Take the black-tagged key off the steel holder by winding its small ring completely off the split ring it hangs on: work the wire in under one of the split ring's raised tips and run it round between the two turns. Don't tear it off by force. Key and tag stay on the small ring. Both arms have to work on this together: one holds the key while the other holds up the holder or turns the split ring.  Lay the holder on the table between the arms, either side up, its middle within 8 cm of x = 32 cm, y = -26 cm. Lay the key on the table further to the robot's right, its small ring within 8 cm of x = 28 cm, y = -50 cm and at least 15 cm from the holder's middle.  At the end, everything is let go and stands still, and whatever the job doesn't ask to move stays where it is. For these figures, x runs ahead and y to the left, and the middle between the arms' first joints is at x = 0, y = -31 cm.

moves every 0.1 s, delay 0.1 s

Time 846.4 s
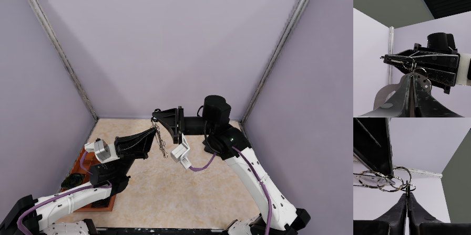C545 R484586329400501499499402478004 L484592321548416525544498410002

R501500502 L503501497
R500500503 L503501497
R500500503 L502500497
R500500503 L502500497
R500500502 L502500497
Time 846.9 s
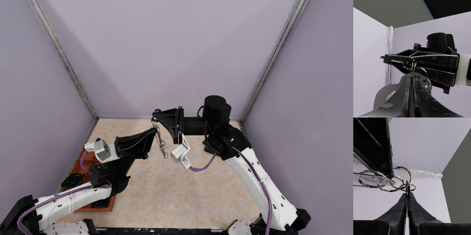C545 R484586329400501499499402478004 L484592321549416525543498410002

R500500502 L502500497
R500500502 L502501497
R500500502 L502501498
R502500500500508500497 L502501498
R504499498500514501497 L502500498
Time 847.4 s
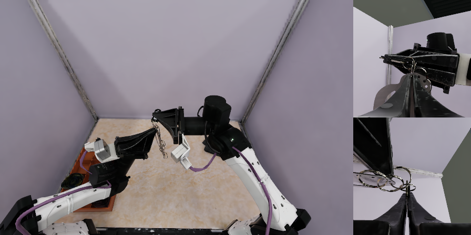C545 R484587329400501499499402479004 L484592321549417525543498410002

R504499498500514501497 L502500498
R503496498500516501497
R501495500500516501497 L498498501
R501495500500517501497 L498499503
R503494500501519501497 L498499503
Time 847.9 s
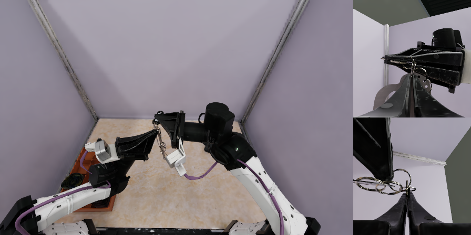C545 R485587328401502515495402479004 L485592320551417522541501409002

R505494500501520501497 L498499503
R505495500500522501497 L498499503
R506495500500523501497 L499500503
R507495499501524502497 L499500503
R507496499501517502497 L499500503
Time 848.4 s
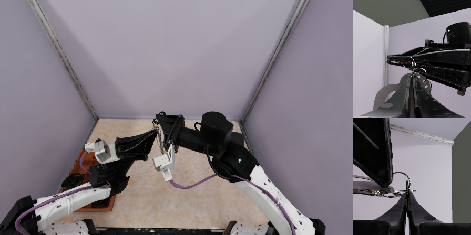C545 R486587328409503542487403481004 L485592320551417522541501409002

R506495499501511502497 L499500503
R503495498500504502497 L498500504
R500495498 L498500504
R499495497 L499500503
R498495496 L498500503
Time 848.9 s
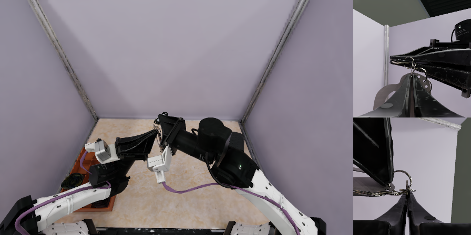C545 R488587328414503550485403481004 L485592320551417523541500409002

R498495496 L499500502
R498495496 L499500502
R498495496 L499500502
R498495496 L499499502
R498495496 L498499502
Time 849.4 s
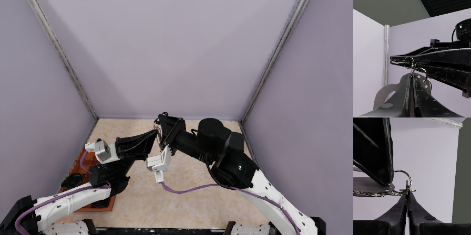C545 R488587328414503551486403482004 L485592320551417523541500409002

R499495497 L499500502
R499495497 L499500502
R499495497 L499499502
R499495497 L499500502
R499495497 L499500502
R499495497
R499496498
R499497498 L500500502
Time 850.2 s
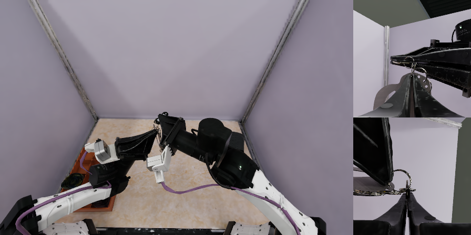C545 R488586328414503551486403482004 L484592320550416522541500409002

R499497499 L500501502
R499498499 L501501502
R499498499 L501501502
L501501502
L501501502
L501501501
L501501501
hold
L501501501499500501514
L501501501499500500508
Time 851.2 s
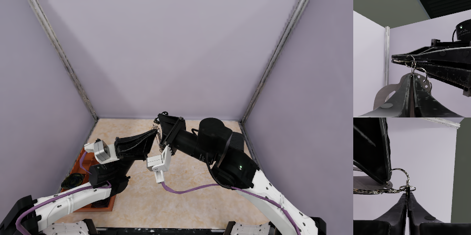C545 R488586328414502551487403482004 L484592320550416522541500409002

L501501501499500500507
hold
R500502500
R500502500
R500502500
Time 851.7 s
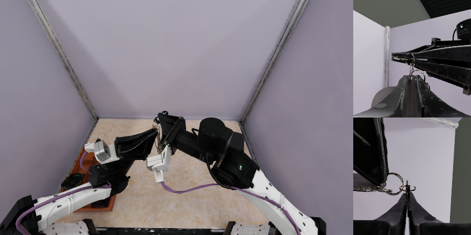C545 R488585328414501551488403481004 L484592320550416522541500409010

R500502500 L500499500498500504500
R500502500 L500498500496500509500
R500502500 L499495499494500512500
R500502500 L498493498494500514500
L500494499494500515500
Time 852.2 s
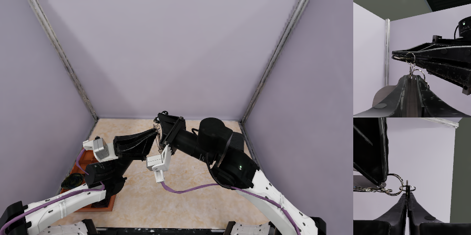C545 R488585328414501551488403481004 L483590319556422527541498409010

R500502500 L504498501494500517500
L507504503495500515500
L507507504497501511500
L506508503499501507500
L505505502500500504500
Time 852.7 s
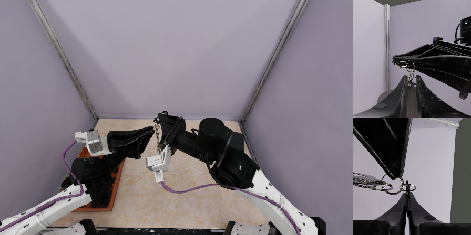C545 R488585328414502551487403481004 L483590320565431532542498409010

L503501499
hold
L500498498
L500497498
L500497498
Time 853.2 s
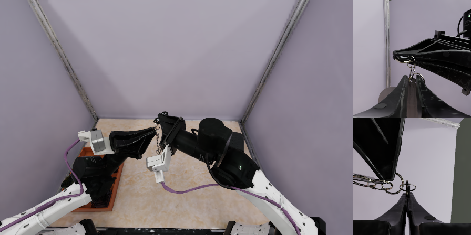C545 R488586328414502551487403482004 L484591320567433532542498409010

L499497499
L499497499
L499498499
hold
hold
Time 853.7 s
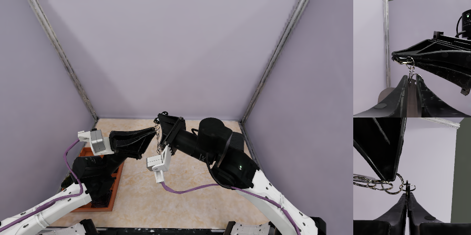C545 R488586328414502551487403482004 L484590320567433531542499409010

hold
hold
hold
hold
hold
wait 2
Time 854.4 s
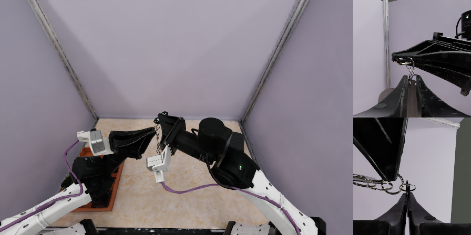C545 R488586328414502551487403482004 L484590320567432531542500409010

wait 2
L502502501499500502500
L503504502
L504505502497500505500
L505506503496500508500
L505507503494500513500
L504508502493501516500
L503508501491501519500
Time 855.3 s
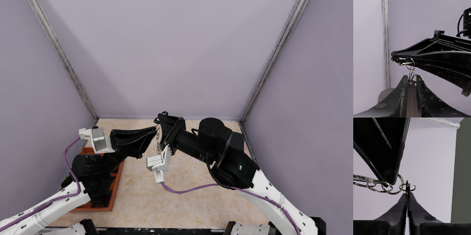C545 R488586328414502551487403482004 L485590320571438533542500409010

L503510501489501522500
L504514502487500525500
L505518504486500528500
L505522504484500530500
L504525504483500531500
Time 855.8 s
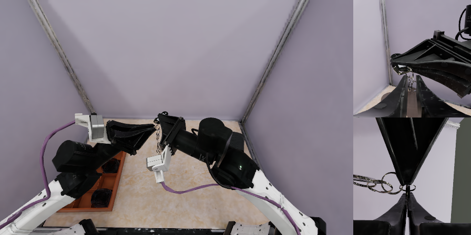C545 R488586328414502551487403482004 L485586320581455537542501409010

L505528505482500532500
L506533506482500532500
L505534506482500532500
L502533504483500531500
L500529501484501528500
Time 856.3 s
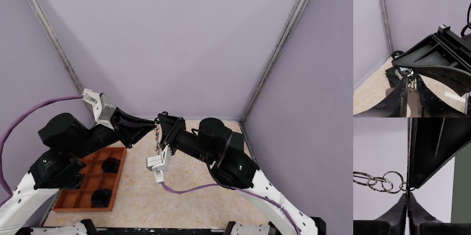C545 R488586328414502551487403482004 L486584321590485542542501409010

L499527500485501526500
L499526499486501523500
L499524499488500520500
L498523498489500517500
L498521497491500514500
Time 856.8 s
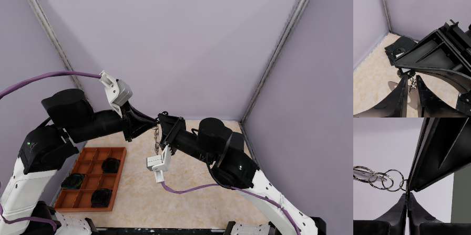C545 R488586328414502551487403482004 L487584323590510541542501409010

L498521496492500511500
L498520496494500509500
L498520496494500507500
R500498499 L499517497495500506500
R500497499 L501513499496500504500
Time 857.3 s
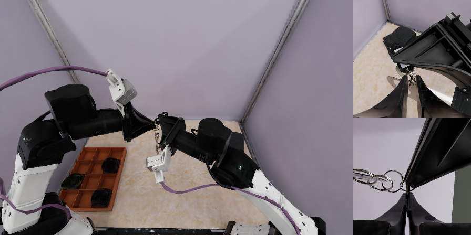C545 R488586328414503551486403482004 L486587322590518541541499409010

R500497499 L501510499498500503500
R500498499 L502507499
R500498499 L501505500
L500502500
hold
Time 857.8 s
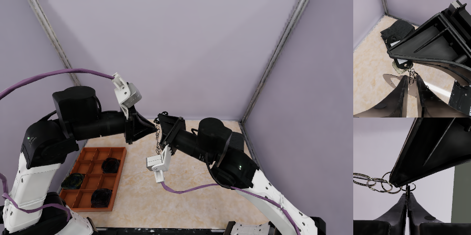C545 R488586328414502551487403482004 L487590322589522540541499409010

L498498499
L498498499
L498497499
L499496499
L499496499
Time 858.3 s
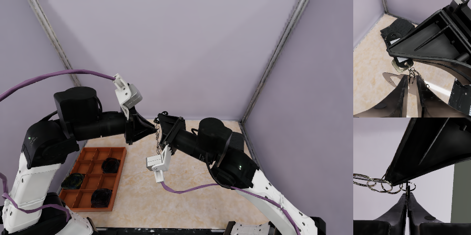C545 R488585328414502551487403482004 L487590322589523540541498409010

L499496499
L499496499
L500498500
L501498501
L501499501
L501499501
L501499501
hold
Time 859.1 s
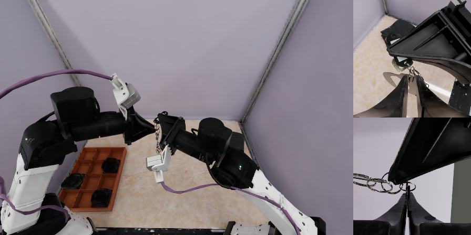C545 R488585328414502551487403481004 L486589321589522540541499409010

hold
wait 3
L499500500
L497498500
L496498499
L495497499
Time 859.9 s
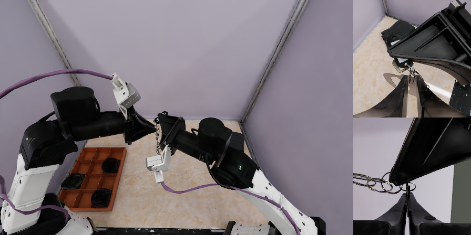C545 R488585328414502551487403481004 L486589322589521540541499409010

L495498500
L495498500
L496501500
L498503500
L498504500498500502500
